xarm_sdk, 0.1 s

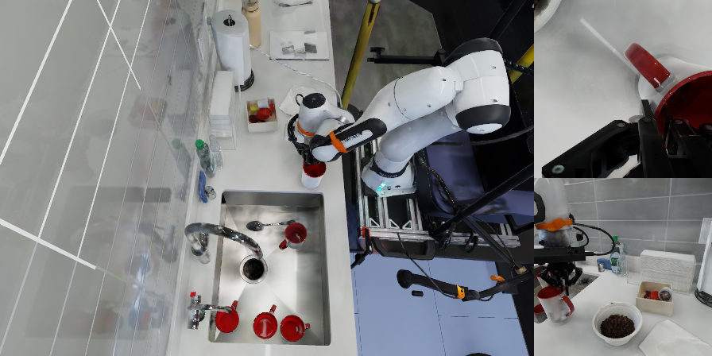R 305 6 107, -5 5 -100, -69 72 7, 7. Camera 419 673 1262, 3 -45 -89, -100 -7 0
arm.set_servo_cartesian([305.2, 6.4, 107.3, 175.9, 0.0, -136.0])
arm.set_gripper_position(72)

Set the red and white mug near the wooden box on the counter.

arm.set_servo_cartesian([300.7, 3.9, 100.5, 176.1, 0.3, -134.8])
arm.set_gripper_position(2)
